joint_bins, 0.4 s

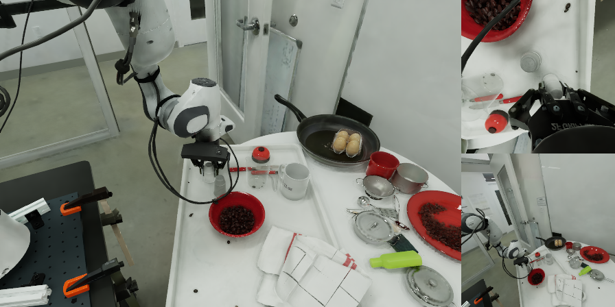R joints 22 58 -1 -109 2 166 -36, 529 193 34, -1 0 -100, -82 58 1, 37. Camera 280 -451 710, 35 68 -65, 89 -46 0

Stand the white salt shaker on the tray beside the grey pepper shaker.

128 128 128 128 128 128 129 1
